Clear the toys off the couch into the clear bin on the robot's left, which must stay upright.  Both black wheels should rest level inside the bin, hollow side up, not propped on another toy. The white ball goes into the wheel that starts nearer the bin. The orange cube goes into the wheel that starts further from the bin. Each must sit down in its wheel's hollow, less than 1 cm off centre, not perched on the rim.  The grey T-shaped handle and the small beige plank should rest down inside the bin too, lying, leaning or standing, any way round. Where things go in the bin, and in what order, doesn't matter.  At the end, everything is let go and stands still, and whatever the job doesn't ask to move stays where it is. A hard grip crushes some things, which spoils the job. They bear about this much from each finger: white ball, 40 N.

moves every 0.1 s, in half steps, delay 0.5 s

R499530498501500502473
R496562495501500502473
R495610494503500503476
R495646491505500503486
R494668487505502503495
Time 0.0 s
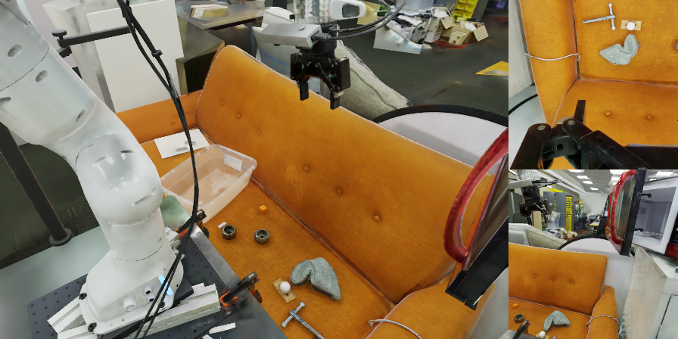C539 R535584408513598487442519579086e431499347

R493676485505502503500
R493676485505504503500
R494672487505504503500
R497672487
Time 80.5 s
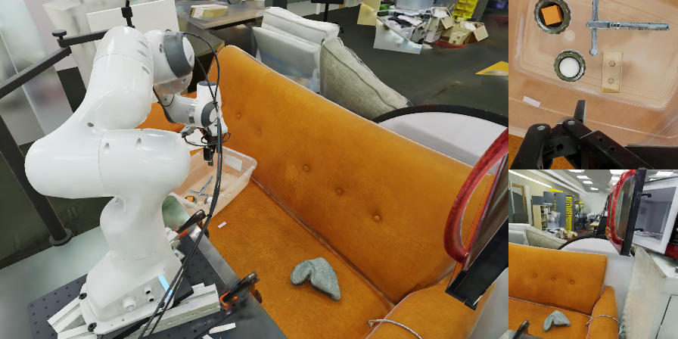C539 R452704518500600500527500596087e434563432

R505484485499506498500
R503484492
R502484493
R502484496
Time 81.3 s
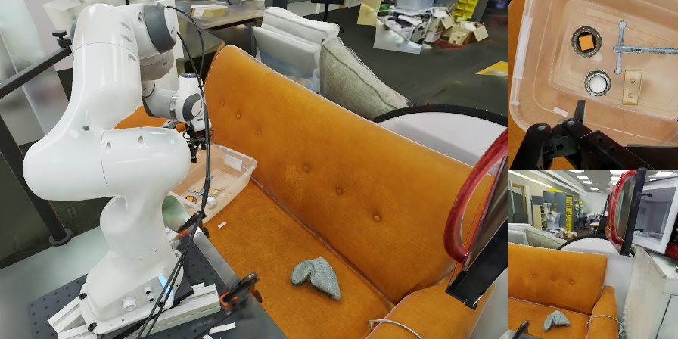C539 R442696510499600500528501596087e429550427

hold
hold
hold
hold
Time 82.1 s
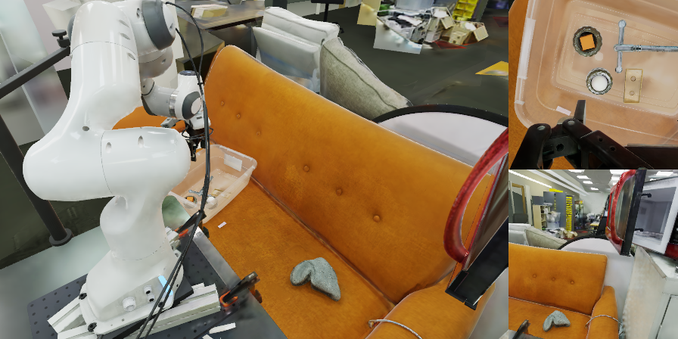C539 R442694510499600500529500596087e429548427

hold
hold
hold
hold
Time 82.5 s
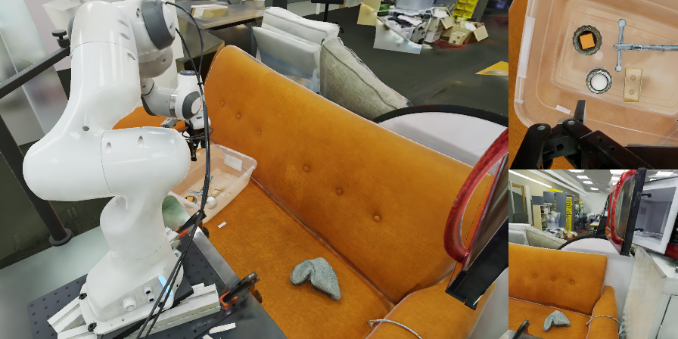C539 R443694510500600500529500596087e429548427

hold
hold
hold
hold
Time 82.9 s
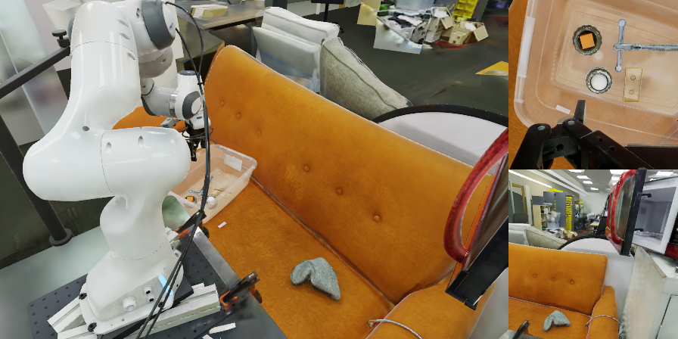C539 R443694510500600500529500596087e429548427

hold
hold
hold
hold
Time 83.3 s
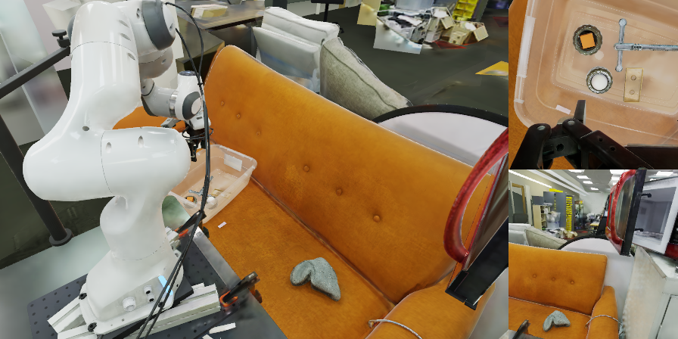C539 R443694510500600500529500596087e429548427

done
